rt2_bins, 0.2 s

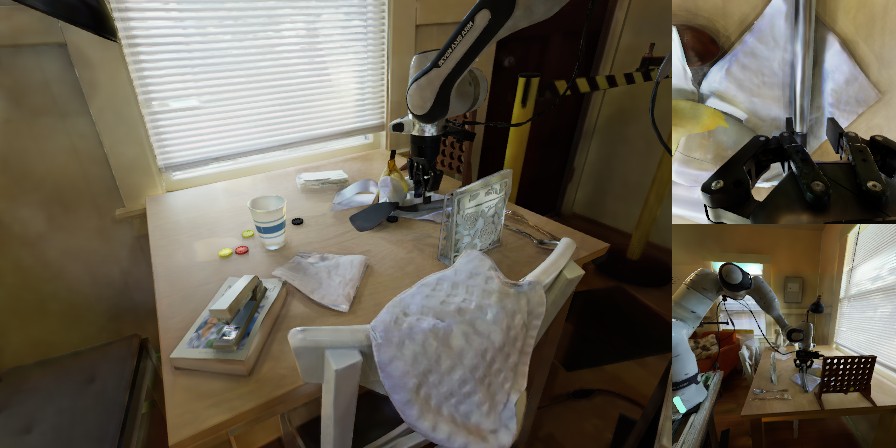R 630 -27 45, -1 0 -100, -89 46 1, 41. Camera 167 734 441, 64 -61 -47, -71 -70 -6

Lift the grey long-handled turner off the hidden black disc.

0 128 128 120 128 128 128 137
